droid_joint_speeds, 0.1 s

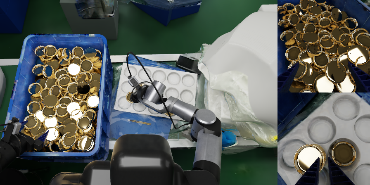R joints -69 -29 70 -71 124 -48 113, 506 6 64, 41 35 -84, 65 -76 0, 20. L joints 65 51 69 -130 125 53 136, 243 415 342, 74 -31 -60, -39 -92 0, 103. Camera 26 -22 1304, 36 1 -93, 1 -100 -1

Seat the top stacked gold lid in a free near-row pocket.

[0.00, 0.02, 0.00, 0.03, 0.00, 0.02, 0.00, 0.81, 0.00, 0.00, 0.00, 0.00, 0.00, 0.00, 0.00, 0.00]
